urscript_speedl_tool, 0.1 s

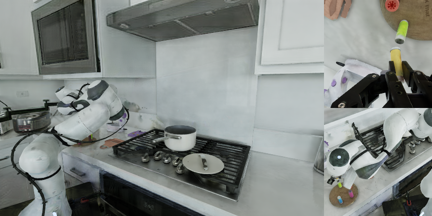R -573 332 1246, 27 82 50, -96 27 7, 15. Camera 465, 0 17 99, 100 1 0

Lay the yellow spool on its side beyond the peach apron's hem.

speedl(in_tool([0.022, -0.109, 0.059, 0.09, 0.21, -0.50]), a=5)
rq_move(254)
